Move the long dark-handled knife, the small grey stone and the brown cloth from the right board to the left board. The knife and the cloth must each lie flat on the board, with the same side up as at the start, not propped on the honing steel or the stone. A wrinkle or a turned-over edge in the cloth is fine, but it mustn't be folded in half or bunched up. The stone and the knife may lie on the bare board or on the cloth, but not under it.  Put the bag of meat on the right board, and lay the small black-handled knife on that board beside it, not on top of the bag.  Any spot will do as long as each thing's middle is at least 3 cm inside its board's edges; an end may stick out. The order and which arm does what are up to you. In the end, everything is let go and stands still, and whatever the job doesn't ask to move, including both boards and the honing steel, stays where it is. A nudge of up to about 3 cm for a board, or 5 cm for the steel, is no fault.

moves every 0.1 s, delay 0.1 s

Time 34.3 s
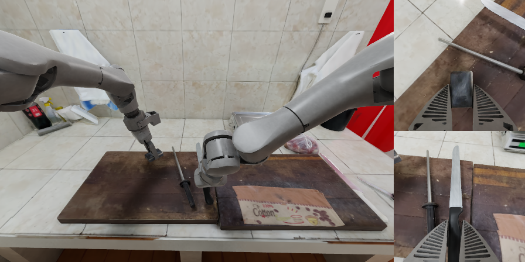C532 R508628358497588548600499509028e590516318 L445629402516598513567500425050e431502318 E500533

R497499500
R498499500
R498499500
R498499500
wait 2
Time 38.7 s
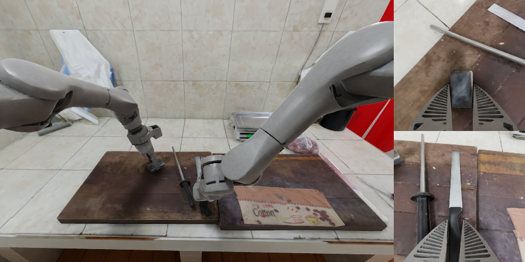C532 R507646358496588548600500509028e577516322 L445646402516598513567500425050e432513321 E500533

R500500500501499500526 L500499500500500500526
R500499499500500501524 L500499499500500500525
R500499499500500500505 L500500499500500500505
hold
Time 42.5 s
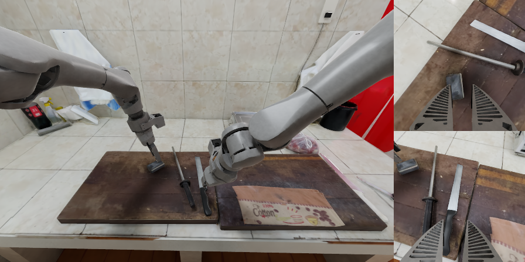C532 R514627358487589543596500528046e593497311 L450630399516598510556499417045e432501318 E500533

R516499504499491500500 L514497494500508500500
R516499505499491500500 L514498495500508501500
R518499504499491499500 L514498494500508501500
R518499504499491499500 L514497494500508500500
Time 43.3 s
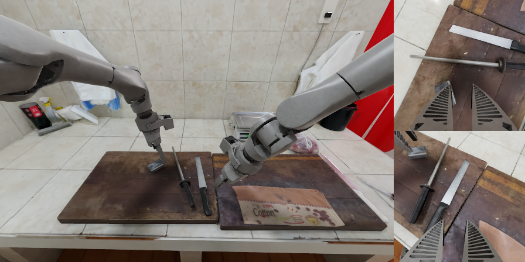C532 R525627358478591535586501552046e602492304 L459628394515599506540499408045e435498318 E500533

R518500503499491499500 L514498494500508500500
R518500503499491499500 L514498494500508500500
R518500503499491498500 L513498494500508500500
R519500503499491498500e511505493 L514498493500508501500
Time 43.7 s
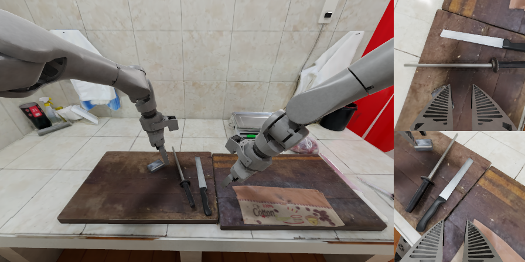C532 R531627359475592529577500564046e605491300 L464627392514599504529500404045e437497317 E500533

R518501503499492498500e513508493 L513498494500507501500
R516501501498492499500 L514498494500507500500
R515501500498491499500 L514498493500508500500
R519502501499491498500 L515498493499508501500
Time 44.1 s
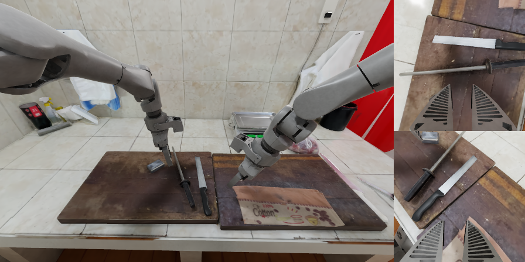C532 R537627359473593524567500574046e608493298 L469627390513599502519500402045e439496317 E500533

R518501502499491498500e510507494 L514499494499508501500
R518501501499491498500e511510494 L513499495500508500500
R517502500499491499500 L513499493500508500500
R516503499499491499500 L514499492500508500500
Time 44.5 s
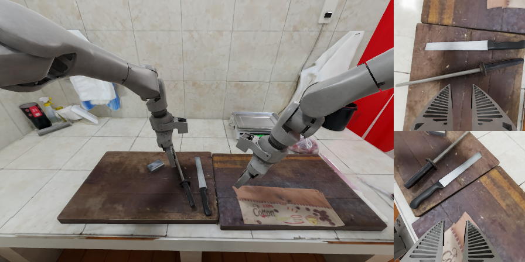C532 R543627360472594519556500583046e611494297 L473626387512599500509499400045e442495317 E500533

R517503500499492499500 L514499493500508501500
R516501502499492499500 L514499493500508501500
R517500502500491498500e509509495 L515499493500508500500
R517500502500490498500e510511495 L515499493500508500500
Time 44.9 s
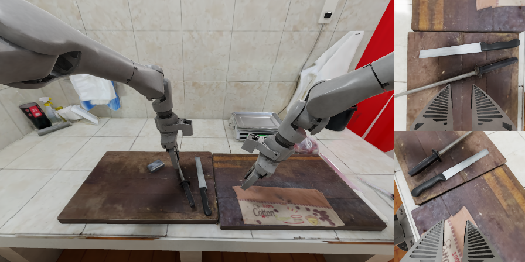C532 R549628360472595515545499590046e613495296 L478626385511599499499499400045e444494317 E500533

R515502499499492499500 L514499493500507500500
R515503499499492499500 L515498493500508500500
R516503499499491498500 L515499493500508500500
R516502500499490498500e507509496 L516499493500508500500
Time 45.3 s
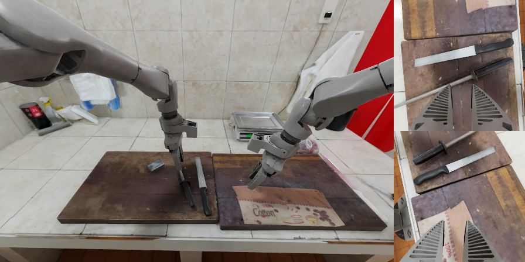C532 R555628359473596510533500594046e615498294 L482626383509600498489499401045e446494317 E500533

R515502499499491498500e508512495 L515499493500508500500
R515503498499492499500 L515499493500508500500
R516503498500491499500 L515499493500508501500
R516503498500490499500 L516499492500508501500
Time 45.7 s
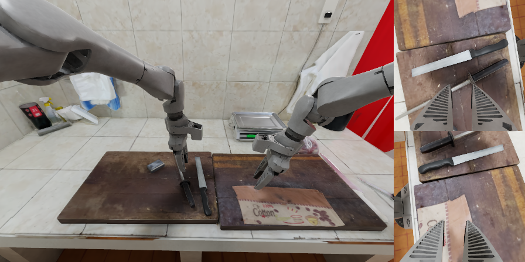C532 R560628359474596506521500598046e617500294 L486626381508600498481499402045e448493317 E500533

R515502499499491498500 L515499493500508500500
R516501500500491498500e506510496 L515500492500508500500
R517503498500490498500e508513494 L515500492500508500500
R515503497499491499500 L516499492500508500500
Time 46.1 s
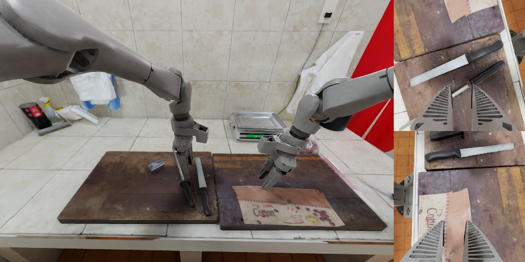C532 R568629359477597502506499600046e618502293 L491626378506600497470499405045e451493317 E500533

R513502498499491499500 L514499493500508500500
R514502498500490499500 L514500492500508500500
R517504496500490498500e506510495 L515500492500508500500
R517504496500490498500e507512494 L516500492500508500500
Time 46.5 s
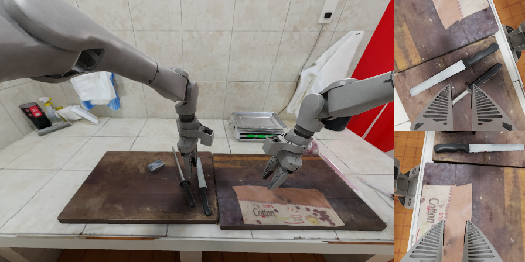C532 R572629359478598500494499600046e619504292 L495626377505600497461499408045e454493317 E500533

R513503496500491499500 L515500492501508500500
R513503496500491499500 L514501492501508501500
R515503496500490498500 L515500493500508500500
R518504495499490498500 L516500492500508500500
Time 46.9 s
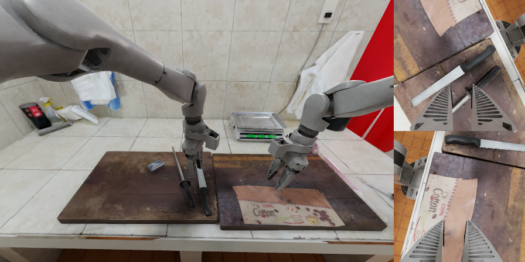C532 R578629359481598498479498598046e621507290 L500626374504600497451499413045e457492316 E500533

R517504495499490498500e505512496 L514501492500508500500
R517504495499490498500e506514495 L514502492500508500500
R515504495500491499500 L515501492500508500500
R516504495500490499500 L515502491500508500500
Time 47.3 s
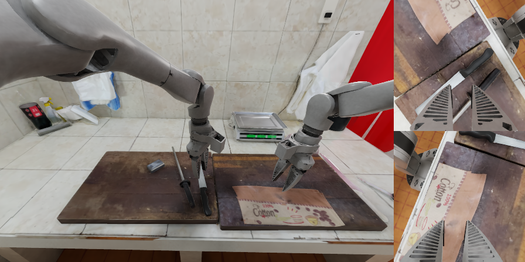C532 R585630358484599495466499594046e623510289 L505627372502600498443499418045e460492316 E500533

R515503495500490499500 L514502491500508500500
R517504494500491498500 L514502491500508500500
R518505493500491498500 L515502491500508500500
R518504493500490498500 L515502490500508501500
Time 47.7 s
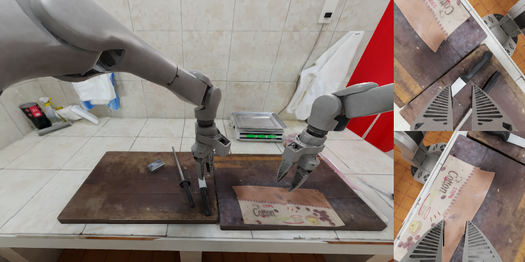C532 R589630358486599495456499590046e623511288 L509627370501600498436500424045e462493315 E500533

R517503494500490498500 L514502491500508501500
R517503494500490498500e504508496 L515502492500508500500
R517504494500490498500e504509495 L515502491500508500500
R515504494500490499500 L514503491500508500500
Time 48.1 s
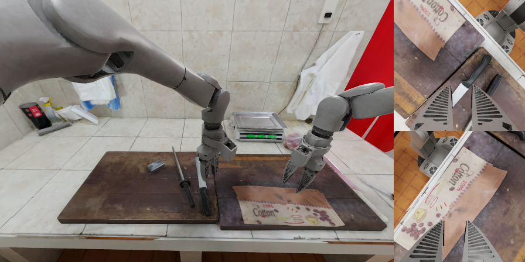C532 R596631357490599494442499582046e624513287 L514628367500600499427499431045e466493315 E500533

R515503494500491499500 L514503491500507500500
R515502495501490499500 L514502491500507500500
R516503495501490498500 L515502492500508500500
R517503494501490498500 L515503492500508500500
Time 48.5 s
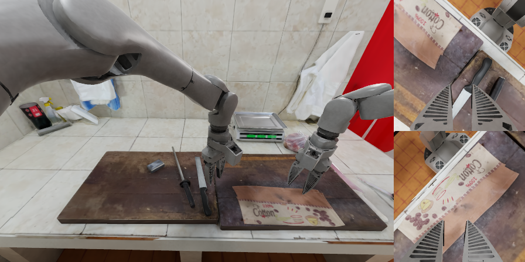C532 R602632356493600495432499573046e625514286 L519629365499600500421499439045e469494314 E500533

R517503494501491498500 L514503491500508500500
R517503494500491499500 L514503491500508500500
R517503494500490499500e503509495 L514503491501508500500
R517504493500490498500e504510494 L514503491501508500500
